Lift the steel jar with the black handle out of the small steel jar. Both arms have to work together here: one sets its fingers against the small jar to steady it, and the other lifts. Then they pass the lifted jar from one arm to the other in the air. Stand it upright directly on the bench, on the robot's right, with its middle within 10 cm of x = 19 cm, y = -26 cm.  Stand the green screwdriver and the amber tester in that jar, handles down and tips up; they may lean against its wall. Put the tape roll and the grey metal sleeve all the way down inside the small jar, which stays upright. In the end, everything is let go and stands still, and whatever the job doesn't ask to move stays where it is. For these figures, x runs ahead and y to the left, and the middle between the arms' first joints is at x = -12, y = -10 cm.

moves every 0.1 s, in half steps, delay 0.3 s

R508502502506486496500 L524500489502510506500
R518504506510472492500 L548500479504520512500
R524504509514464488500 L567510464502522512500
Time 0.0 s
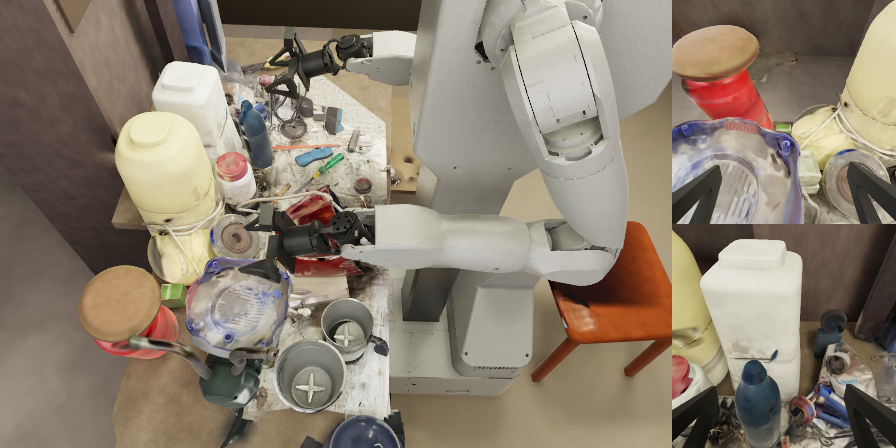C557 R459719497406534503503500600089e619711490 L456721376407535505505498600089e617711374

R526506519516466488500 L571516464502522510500
R524506511516464488500 L567512474504524510495
R524504509514464488500 L565512472504524510495
R524504513514464488500 L567514466502524510495
R524504515516466490500 L569514466502522510500
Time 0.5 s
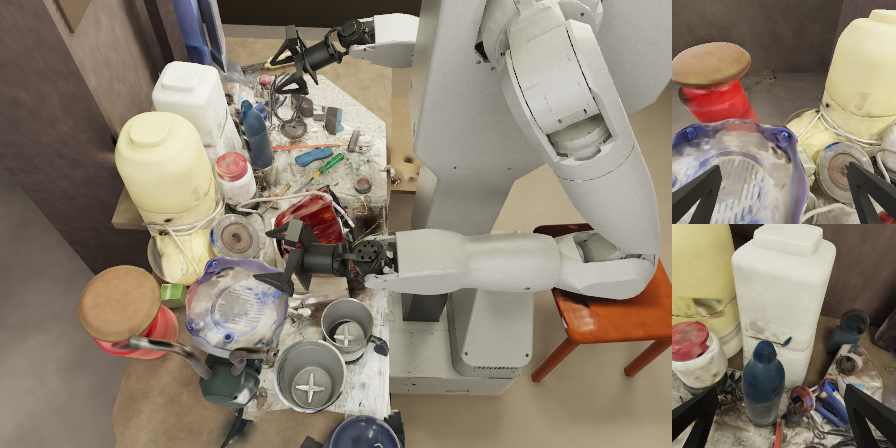C557 R464720497412543480474491596089e619708510 L468719372406522525524496597087e628704363

R524506513516466490500 L571520466502520510500e543460477
R524506509514466488500 L571522466504520508500e538466489
R514502510510478492500 L545518475502512504500
R512502512510480494500 L545520477502508504500
R518504508510474492500 L557522477502512506500e522482509
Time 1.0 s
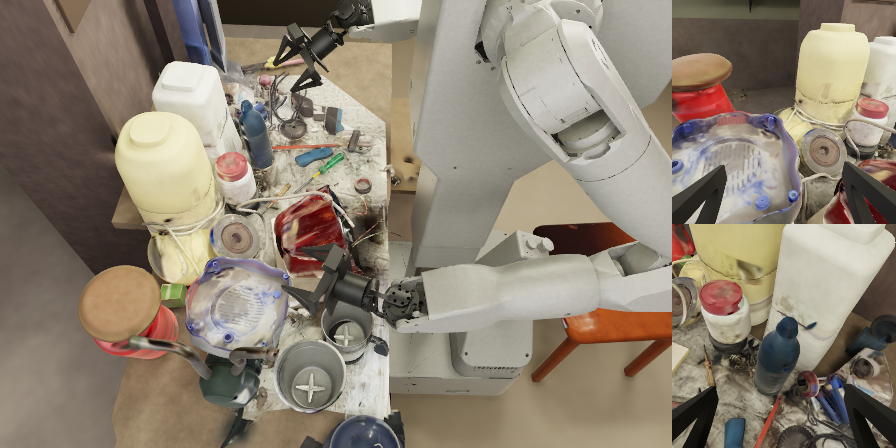C557 R470721498426554460445485582089e617699534 L484721364411511544544498590082e638695354

R516504508508478494500 L545518477502510504500e517492522
R512502510510478494500 L547532469502504500495
R518504506510472490500 L554534479504506502495
R514502506508478492500 L544524479e513496530
R510500512510478496500 L545536473498500496500e511500544
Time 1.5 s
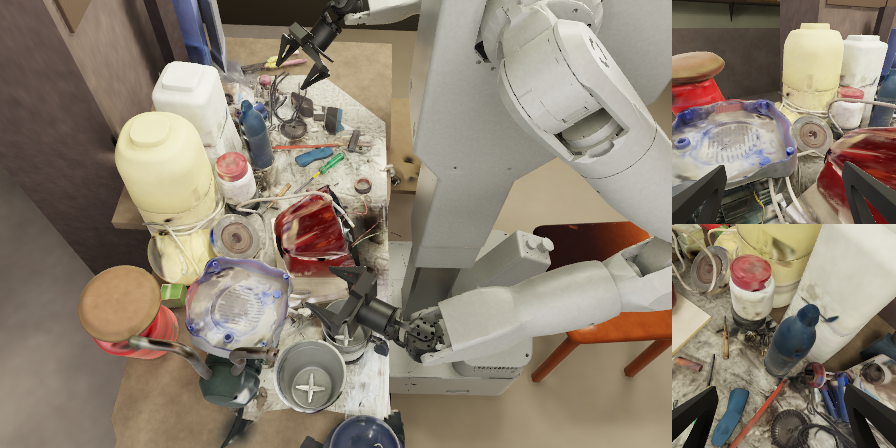C557 R473721499437562452430483570089e612691550 L495726359415506552552499585080e643691356

R516500506508472494500 L549540475
R514502506508476492500 L538530487
R508498512510478494500 L540536479500500498500e503506542
R512498508510472494500 L547540473498500498500e499510552
R514502504508478494500 L534530479
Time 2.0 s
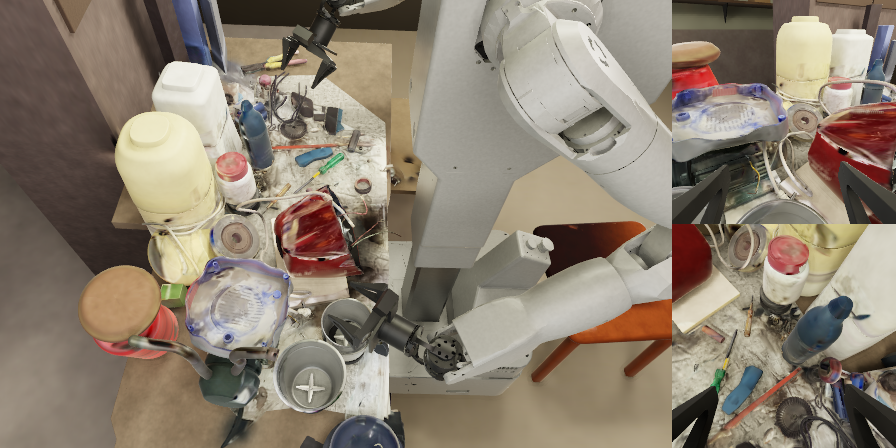C557 R478723500455571445415485550089e606682562 L505734354416506553553499584077e645690362

R508500510510478494500 L534540489502496496494
R514500506510472492500 L542544481498496496494e501504536
R512500506508478494500 L534534479498496496500e497508540
R504496512510478496500 L538542479498492494500
R512500508510472494500 L540546489500494496500
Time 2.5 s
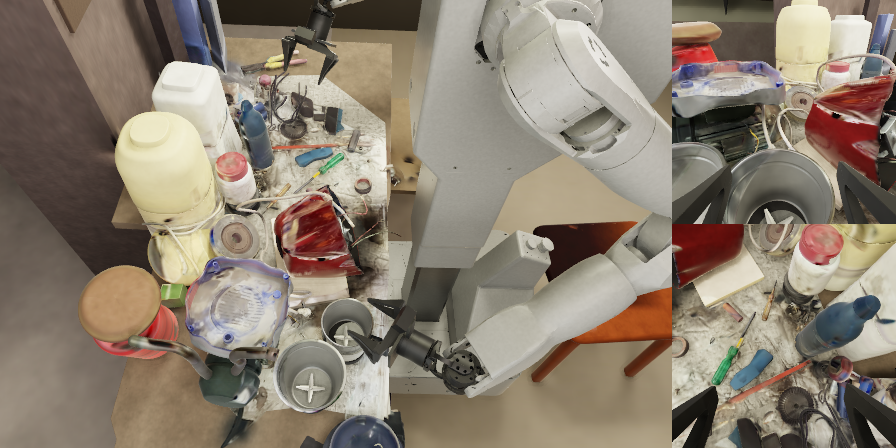C557 R482724500473577442405489530089e598674571 L514742349416509554554501584071e646691369

R512500508508478494500 L530534485
R504494510508480496500 L534536481500496496500e497504522
R508498506508478494500 L536534479498496496500e495506524
R508498506508478494500 L532534483498494496500
R498494508506488500500 L518524494
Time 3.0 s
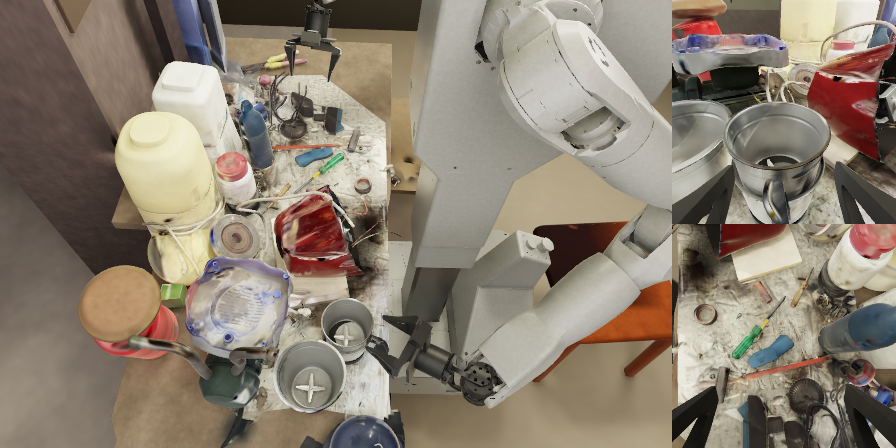C557 R485724502487582444401493512089e589666578 L523752345415513550551500586071e646691373

R498494506504488500500 L514516492500496498495
R506498502502488498500 L516516492498498498495
R506500502502488496500 L518516492
R502498504504490498500 L516516490500498498500e494506514
R496494504504492500500 L514514490e494506516
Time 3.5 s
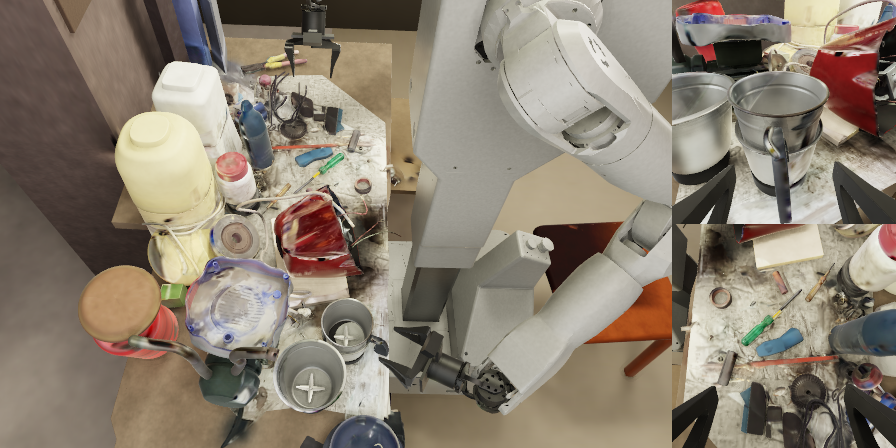C557 R488725503499585447400497497089e584663581 L528758342414516548548501587066e645692376

R500496502502494500500 L510510494500496500500
R502498502502492498500 L508510498
R504500502502492498500 L510510496
R500498500 L510510496
L504504498
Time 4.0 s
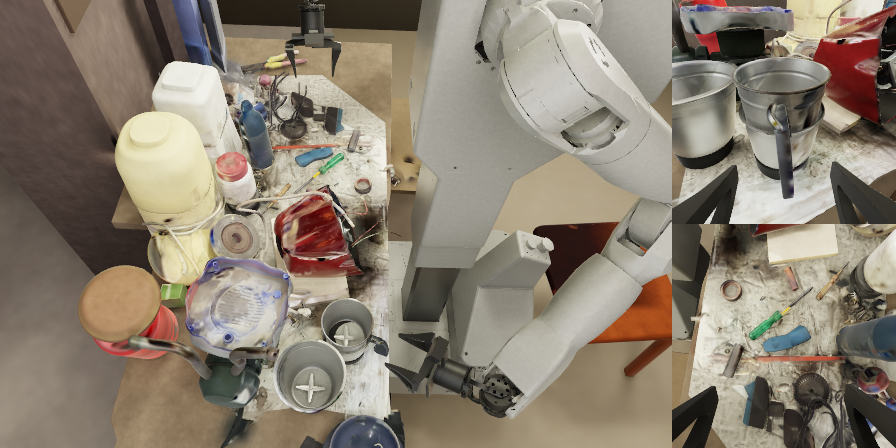C557 R488725503504587450400499491089e581662581 L531761340413517546547501588066e645693377

hold
L500496498
L500496498
hold
hold
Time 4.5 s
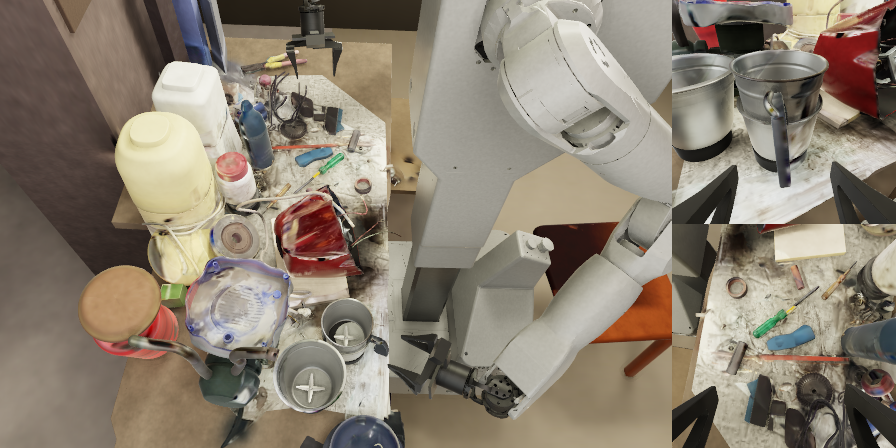C557 R489725503505587451401500489089e579662581 L532763340413517546547501588066e644693378

R503494478500494496494 L500510496502498504491
R503492472500492494494 L500510498502498504491
R495482456500492496500 L498518498504498508495
R493484464500496498500 L498512500502500506500
R493480452498492496500 L494518498504498508500
R499488466500494496500 L498514502
R493488474 L496506500
R495484462500494496494 L496510502502500504493
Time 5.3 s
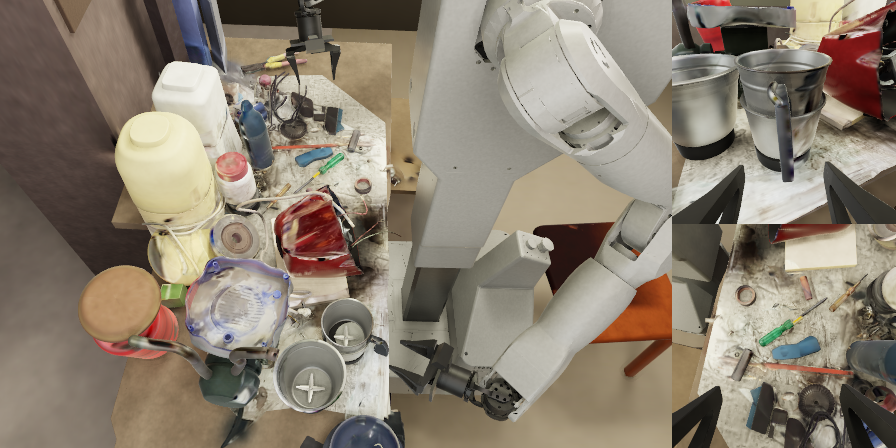C557 R490723496514587452402506482083e574667579 L532765340411511545546501589056e642695378

R501482440500488490494 L494516500504500510493e474520503
R498472418498486490500 L490522500506500512500e466528503
R491476438498490496500 L490516502504498508500
R489474442498490496495e442510485 L488508502502498506500
R497476440500488492495e432506486 L488504506502498506500
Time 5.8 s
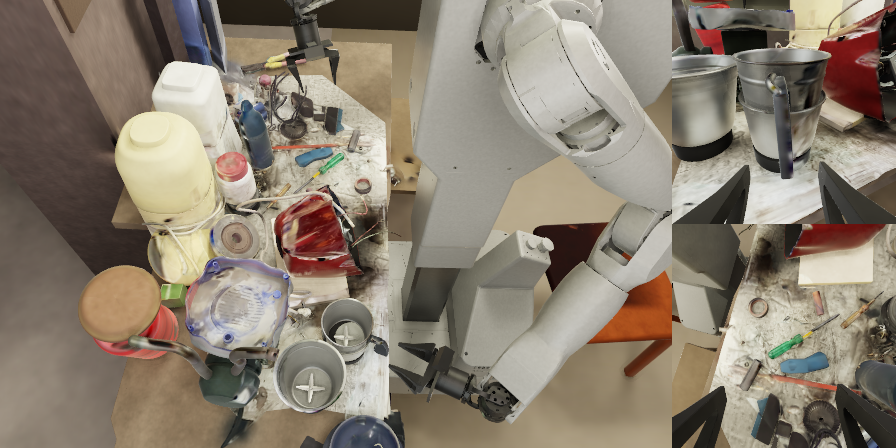C557 R492721486524586454404513474077e567673575 L532769340411504546546501589049e638698377

R498472426502486490500e417510476 L486506508504498506500
R491472442500490494500e432504482 L488506508
R492472432500488494495e425508474 L488504510
R494472430500488492495 L488504510502500502500
R492470422500486492500 L486506510
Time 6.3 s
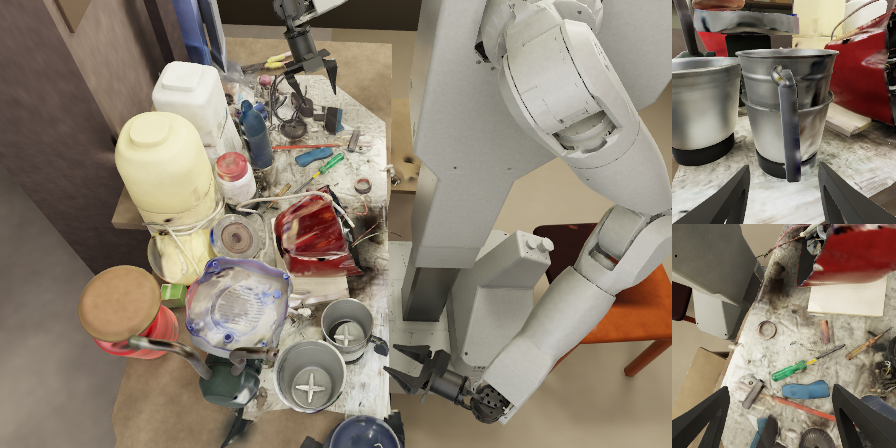C557 R492717473532584457408518465072e554678569 L529770340410499544544501590049e634701378

R493478440498490496500e435498476 L488506508
R499482442498492498495e438488483 L490504508
R497482446500492496495 L490504508
R492478432500490496500 L488506510
R497484442498494498500e443492473 L490504508
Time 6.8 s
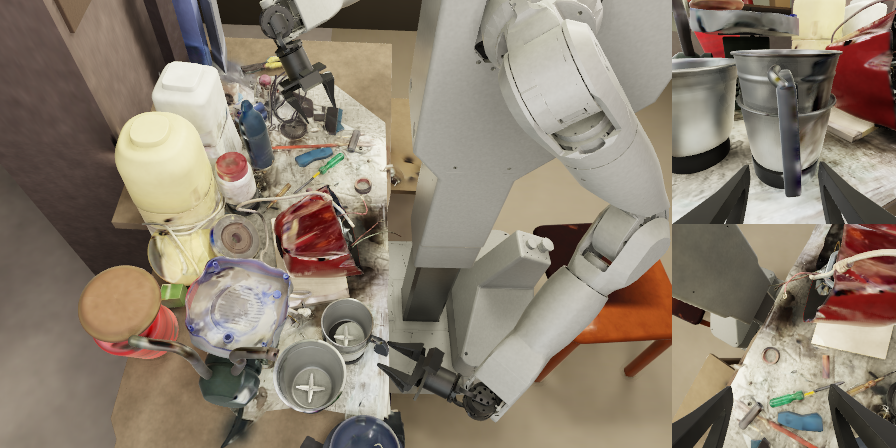C557 R495714457544581461414525455065e539681561 L526771342411498545545501589049e632702378

R509492440496494496500e445486479 L490504506
R503492444498494498500 L490504506
R494488430498494500500 L488506508
R501490442498494498500e449492469 L490504508
R515498442496494496491e451486473 L490504508
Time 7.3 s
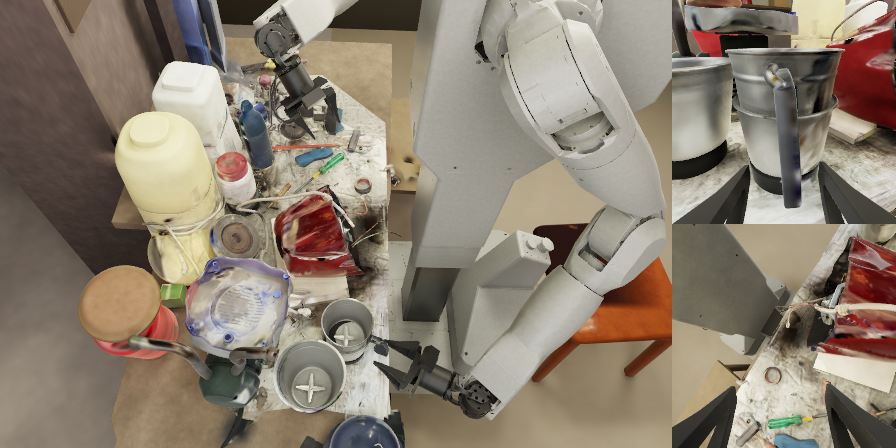C557 R496712445549579464418528450062e527680555 L524771343411498545545501589049e631703379

R507500442498496500491 L490504506
R496498428496498504496 L488506508
R505496442 L492504506
R517504444496498500496e469498469 L492504506
R517512440496498500500e469498467 L494504506
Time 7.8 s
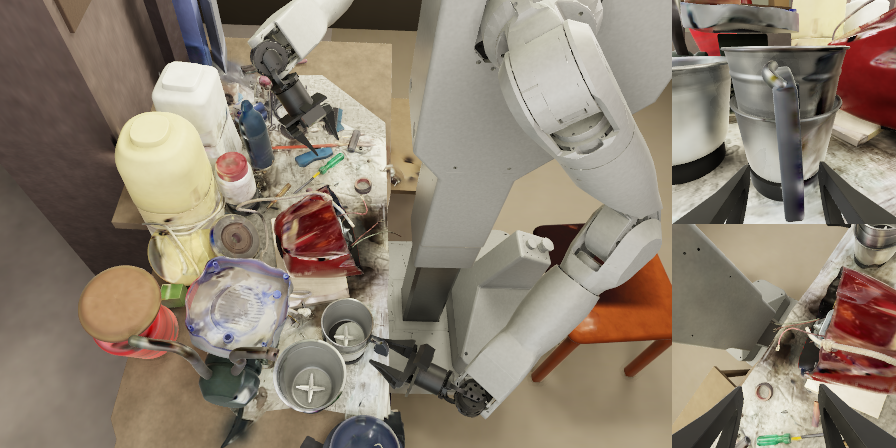C557 R496711430551578464420527447053e517680547 L522772344411498545545501589049e630704379

R514508428496498504500 L490506506e500500492
R503498444494500504500 L492504506e502500490
R511506448494500504500 L496504508
R517518442494502504500e493518462 L498502498
R522526427494502504500e495526452 L494502498
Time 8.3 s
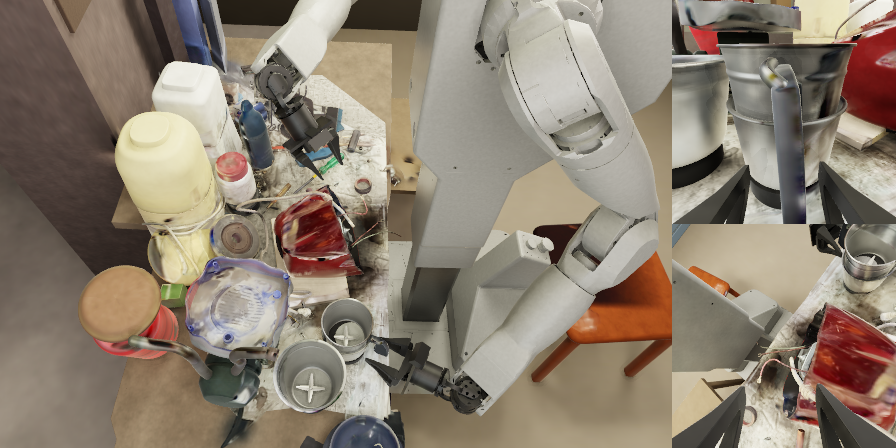C557 R500713414550577461421523444049e511683537 L519773347411497545545500589049e629705379

R523514447 L496504500
R521512449494502502492 L494502500
R519524444492506506492 L494502502
R522530431492506508500 L494502502
R525518449494502502500 L494502502
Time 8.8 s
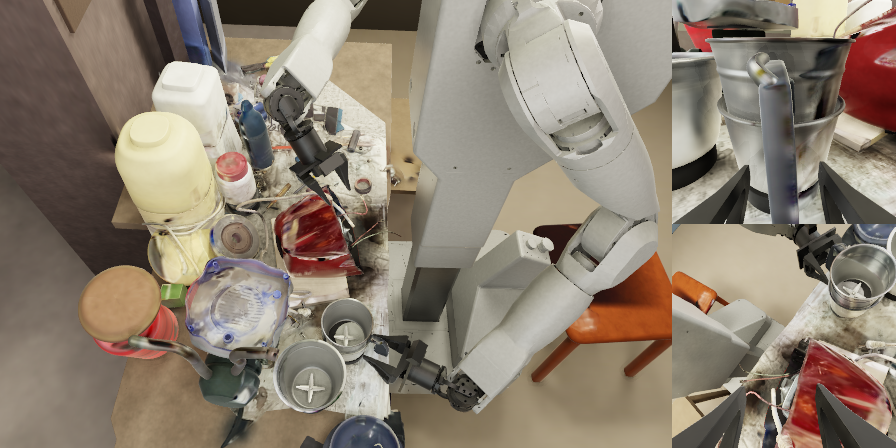C557 R504717402548577458420518443045e510688527 L519773347411497545545500590049e629705379

R525518451494502502500 L494502502e502500490
R521526443492506506500 L496502502e502498488
R520534433492506508500 L498502502
R529522453494502502500
R529520451494502504500 L498500500
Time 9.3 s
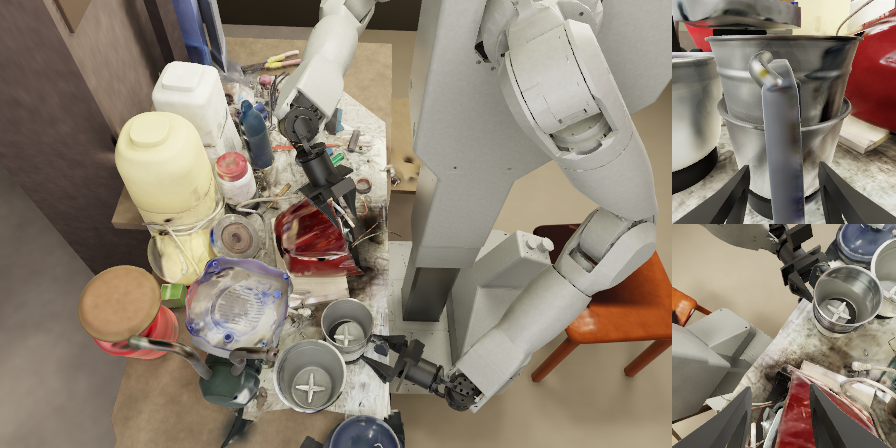C557 R506723390539578451416509447041e513695520 L517773347410497544544500590049e628705378

R521526445492506508500 L498500500
R520532435490506508500 L496500502
R527520451494502502500
R529524453494502502495
R521528443492506506495 L498502502
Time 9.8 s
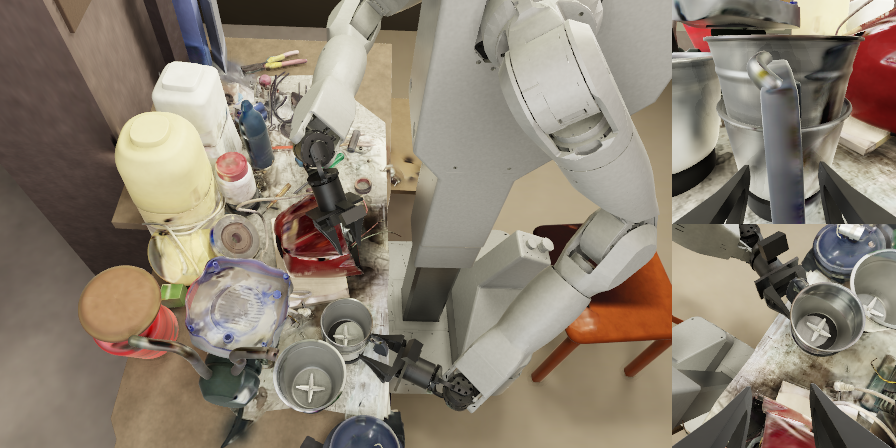C557 R510729377532577444413500450041e518701512 L517773347410497545545500590049e628705378

R519532440492506508500 L498502502
R525520453494502504500 L498502502
R523522465e527520471 L498502502
R509524472496502502500e527518477 L496500502
R507526476 L496500502
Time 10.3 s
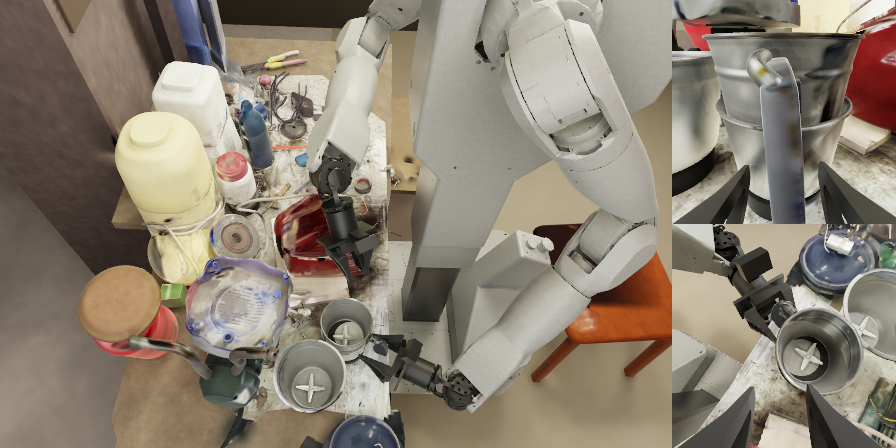C557 R516736365527575440412494453036e523706504 L517774347410498544544500590049e628705378

R510522480498502500500 L496500502e502500490
R508514482 Le502500490
R508512484498502502500
R510512486
R510512488 L502500500
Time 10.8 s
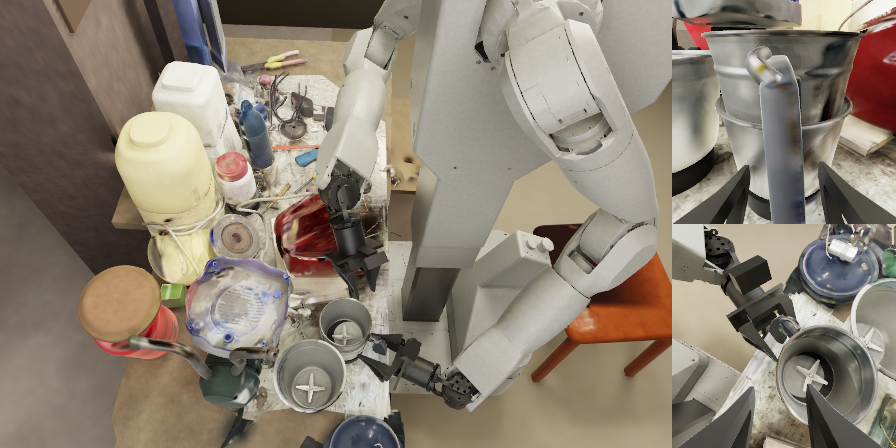C557 R517741360525575438412491454036e527709499 L516774348410498544544500590049e628705378

R506512488
R504510486498502502500 L500500498
R504506490
R508502496
R506500498
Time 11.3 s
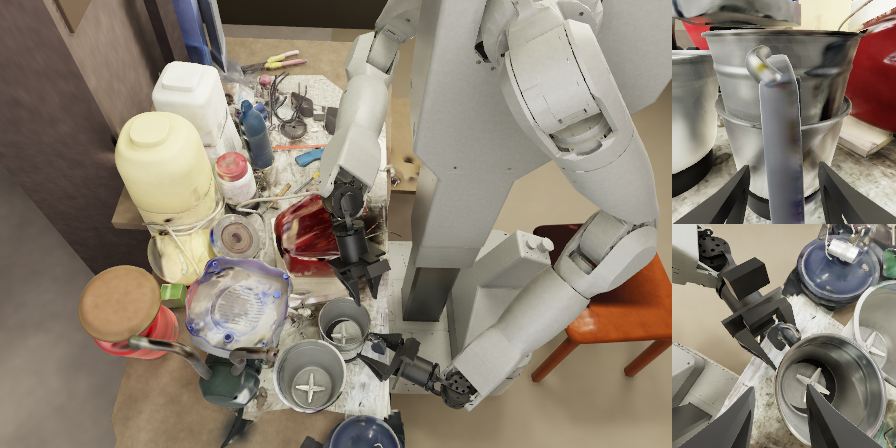C557 R517744358523575437411490455036e529710498 L516774348410498544544500590049e628705377

hold
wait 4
R506518492 L498500502500500502500
R508536486
R508530490
R510528492
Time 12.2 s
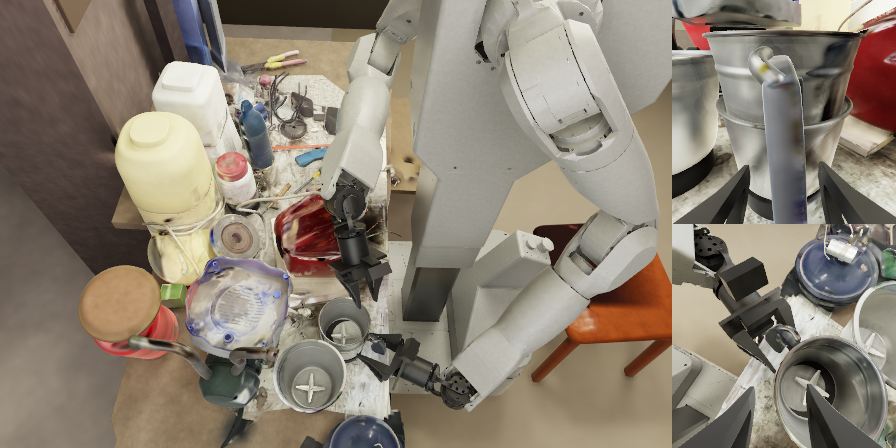C557 R518745357523574437411489455036e530711497 L516774348410497544544500590049e628705377

R502526490
R502524486
R504518494
R504516496 L498500502
R502514496
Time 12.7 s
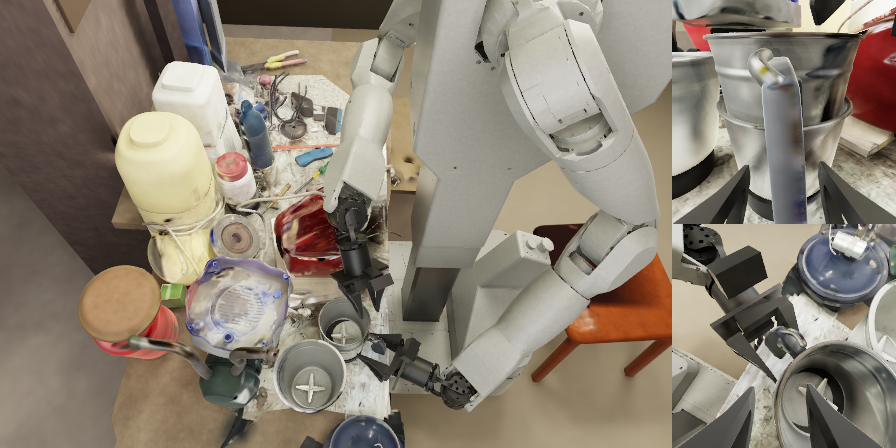C557 R519752354523574437411489455036e532712494 L516774348410497544544500590049e628705377

R500516494
R504516494
R504516494
R502514494
R500510496
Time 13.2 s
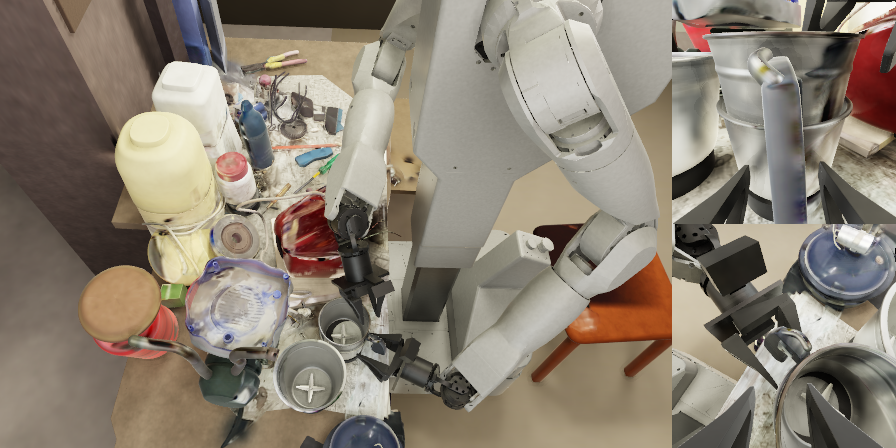C557 R520755353523574437411489455036e533712493 L516774348410497544544501590049e628705377

R500504498500500500464
R500502500498500500464
R500502500500500500479
R508502502500498496491
R508502504500498498491
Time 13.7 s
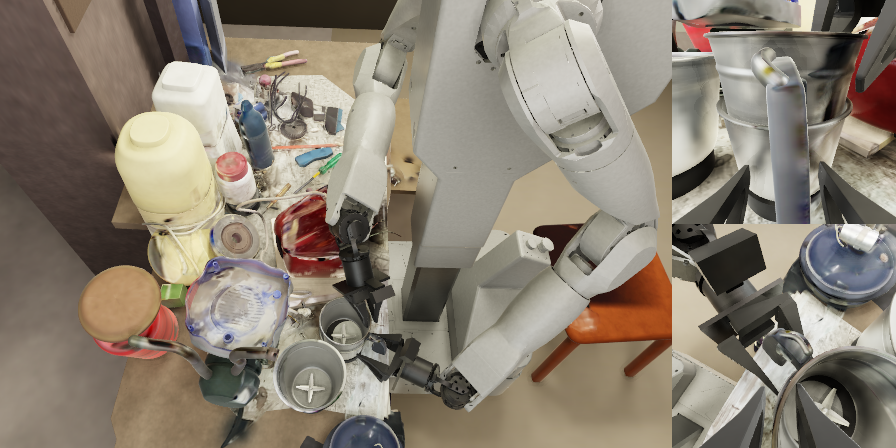C557 R519757352521574436411487456009e533713492 L516774347410497543543500590049e628705377

R508502502500498498491
R506502502
R506502502
R506502502
R506500500
R506500500
R504500502
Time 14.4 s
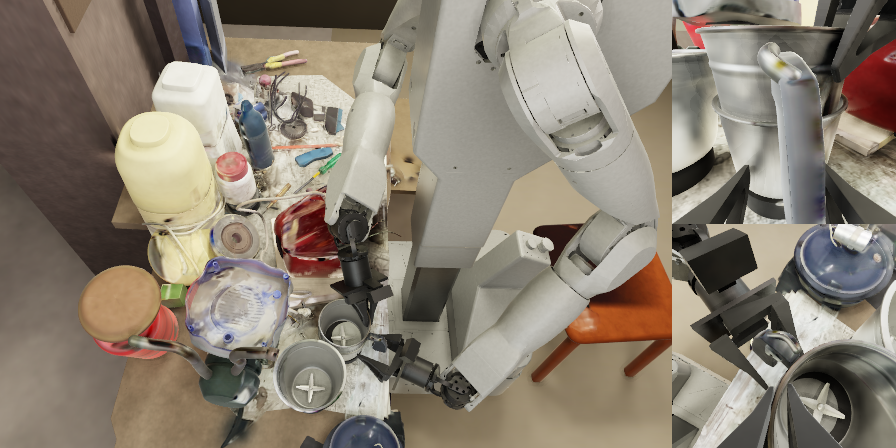C557 R519757352521574436411487456009e533713492 L516774348410497544544500590049e628705377

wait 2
R500486496 L498500502
R498472492 L496500502
R496454496 L496500502
R494436494 L496498502
R492422490 L494498500
R490418488 L494498498
R488416488 L494498498
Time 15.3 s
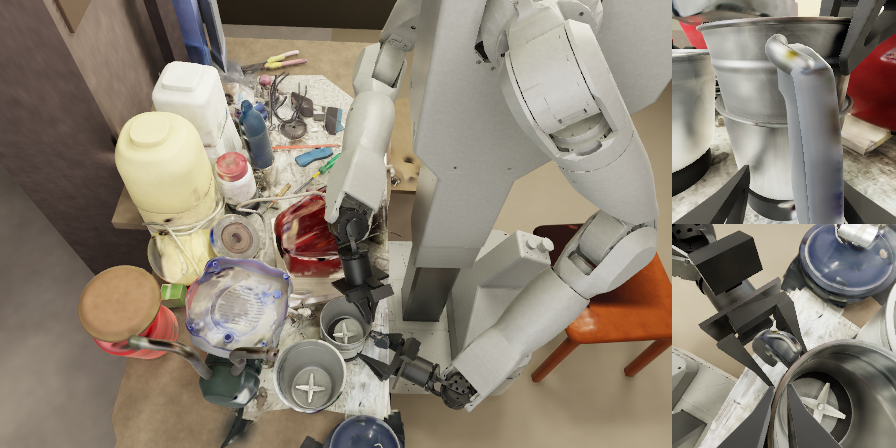C557 R520754353523576439411491456009e532712492 L516774349411498545545501589049e628705377

R488418490 L494498498
R488410490 L494498498
R486404490496500504491 L494498500
R484412488494500506491
R458414491491506526491e480490494 L532474483500502500500
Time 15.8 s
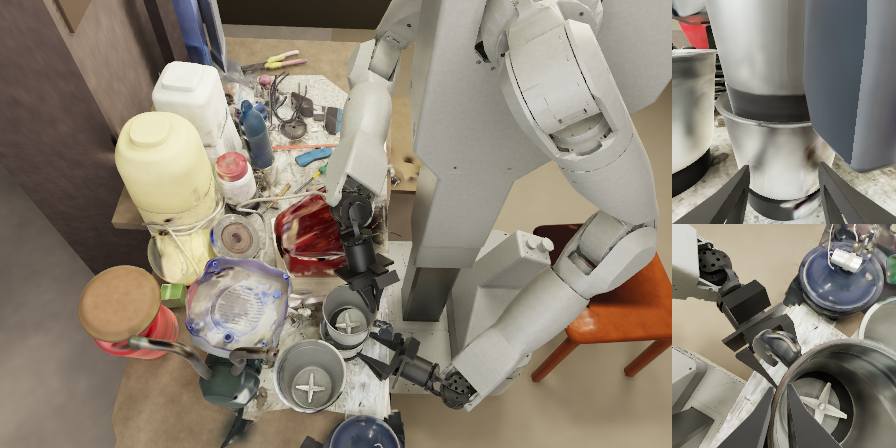C557 R521740353524576439411492455009e528710492 L516774348411498545545501589049e629705377

R440414501491512540492e476488507 L565450462498504498500
R442424507491512540492 L551434459494512494494
R450440507491508534492 L527442459490518488494
R448454507491508534492 L501438470490522490500
R454466503493508526492 L490454484494516496500
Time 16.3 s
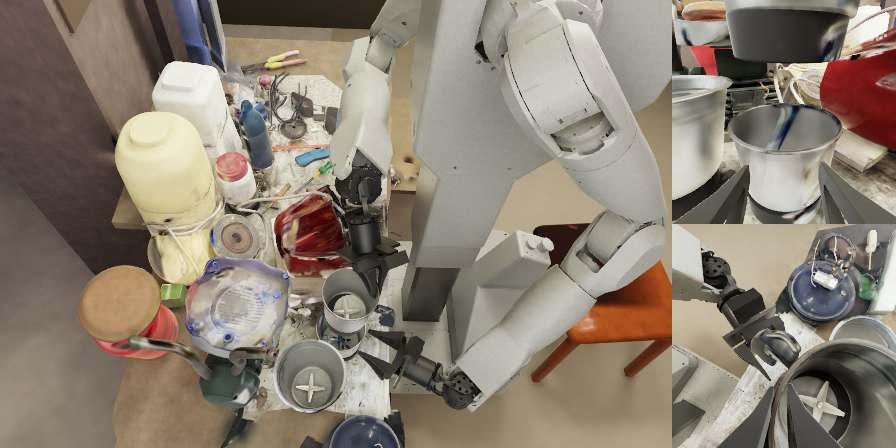C557 R520723354514576437413479455009e524708492 L520765344411497546546501589046e632702374

R442450515493510526492e494494516 L484444480492520492500e501496468
R421430528491514534492e491492524 L477428471488526486500e497494450
R413430534490516520492 L467416473486526490495
R421446536492516500492 L464422481486524494495
R423458536496516490492 L472436487488524490500e485500452
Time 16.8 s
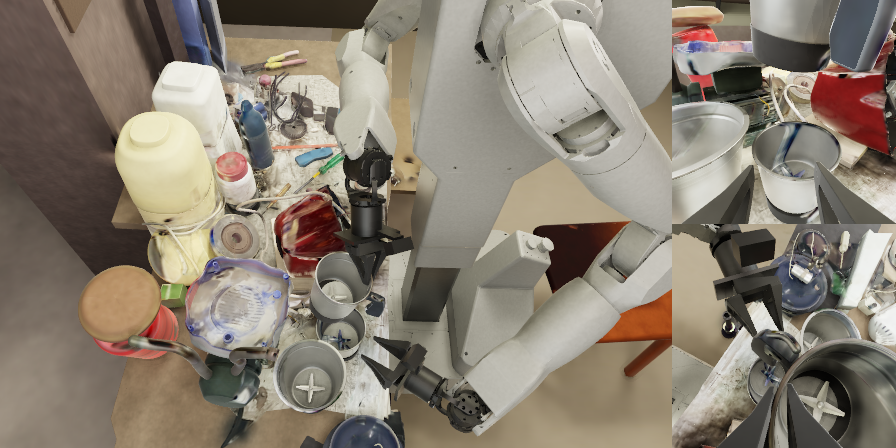C557 R514715358499576435418462458009e521706497 L517751338421508561561501579042e636698363

R442466521496512498492 L486464494492514492500e484510488
R450470515496510496492e514508498 L480464498492510496500
R454470517496508488492e520512492 L472456509492514494500
R448472519496512482492 L466442507488520490500
R456480509496510494492 L474456499490514496500e475510479
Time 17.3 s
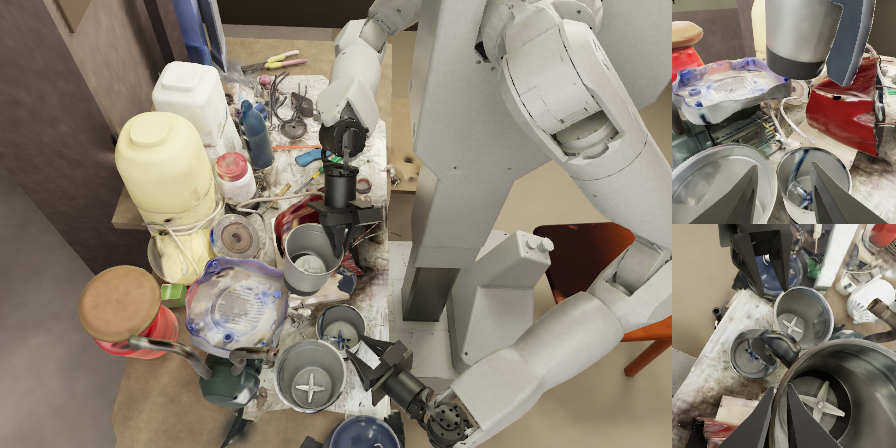C557 R504709366501576435412470463009e521706501 L509735335431517571572505569037e633698352

R454476513498510492492 L474458503488512496500e472516487
R452474519498510488492 L466456513490510494500
R441472525498512484492e504504492 L463448523490516492500
R444478515498512494492e510506490 L476460509492512496500
R466486503498510502492 L472462507490512496495
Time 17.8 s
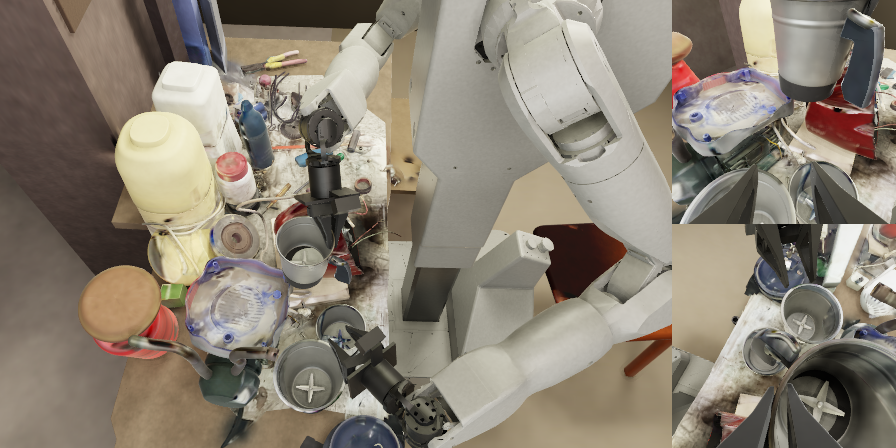C557 R500707371514575435407488466009e524708501 L501724337441527576580505560037e628699345

R486488492498504506492 L468458515488512492495
R486484492496504506492 L463450523486516492500
R480482496496504506492e508506486 L470458513490512498500
R472480497496506508492e510508484 L470462515490510498500
R480484496496504506492 L468462521488512492500
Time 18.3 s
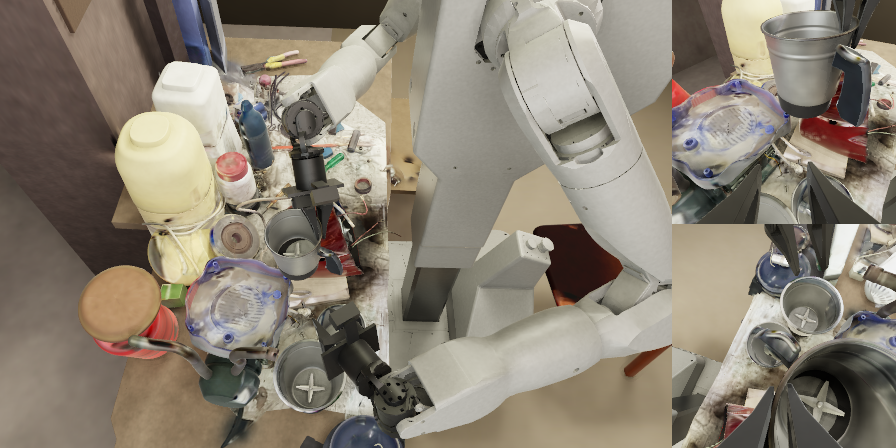C557 R497707373517575436405494468009e526708500 L493713341451536580586505551032e622698335

R496492496 L461454527486514492500
L468458515490510498500
R496500502e518510486 L468462517488510498500e457478439
Re522512481 L467466525488514492500e446472429
L461458533484518488500
